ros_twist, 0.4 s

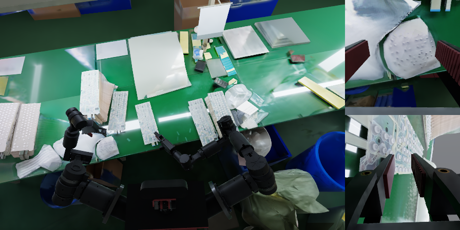R 403 75 31, 73 55 -40, 32 24 92, 24. L 381 458 119, 3 -2 -100, -3 -100 2, 86. Camera -92 -31 1312, 45 -1 -89, -4 -100 -1

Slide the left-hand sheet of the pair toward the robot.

right_twist: {linear: {x: -0.054, y: -0.015, z: 0.000}, angular: {x: 0.00, y: 0.00, z: 0.00}}
right_gripper: {position: 0.026}
left_twist: {linear: {x: 0.000, y: 0.000, z: 0.000}, angular: {x: 0.00, y: 0.00, z: 0.00}}
left_gripper: {position: 0.086}
